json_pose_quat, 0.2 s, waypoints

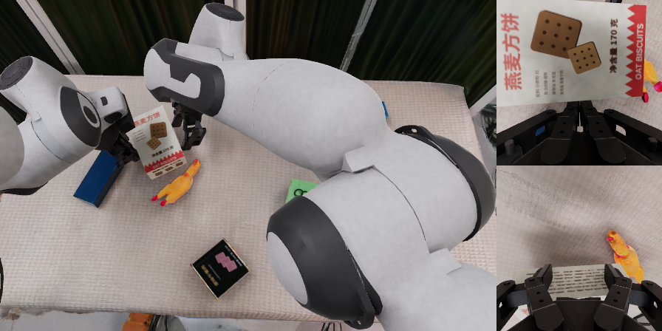R 575 137 76, -25 36 -90, -91 -39 10, 63. L 526 246 68, 1 -29 -96, -91 -40 11, 2. Camera 169 -20 847, 39 0 -92, 0 -100 0
{"right": {"position": [0.575, 0.137, 0.076], "rotation": [0.082, -0.807, 0.545, 0.211], "gripper": 0.063}, "left": {"position": [0.526, 0.246, 0.068], "rotation": [0.120, 0.831, -0.536, 0.082], "gripper": 0.002}}

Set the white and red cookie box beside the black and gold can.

{"right": {"position": [0.568, 0.149, 0.088], "rotation": [0.081, -0.807, 0.544, 0.216]}, "left": {"position": [0.530, 0.237, 0.087], "rotation": [0.119, 0.831, -0.537, 0.084], "gripper": 0.001}}
